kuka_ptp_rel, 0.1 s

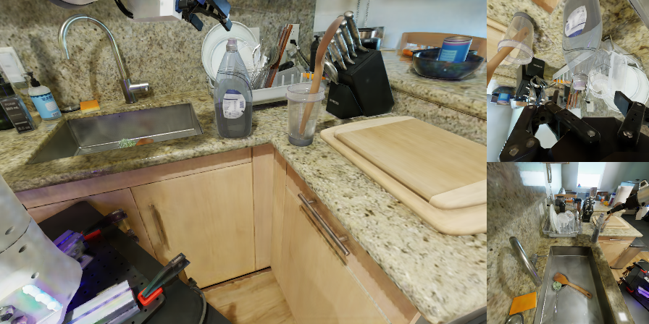R joints 1 -27 0 -158 -6 180 5, 536 25 307, 76 2 -65, -3 100 -1, 88. Camera 46 -430 348, 66 52 -54, 60 -80 -4

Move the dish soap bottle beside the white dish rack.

PTP_REL {A1 -1.09, A2 2.03, A3 1.11, A4 0.35, A5 0.41, A6 2.36, A7 -0.18}
